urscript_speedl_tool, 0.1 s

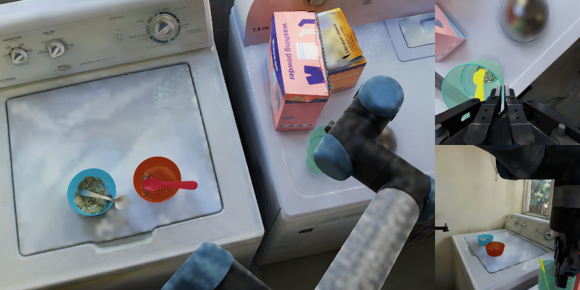R 289 1100 402, 0 100 0, 82 0 -57, 4. Camera 1274, 0 94 35, 100 0 0

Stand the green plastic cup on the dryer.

speedl(in_tool([-0.002, 0.001, 0.057, 0.00, -0.01, 0.04]), a=5)
rq_move(254)
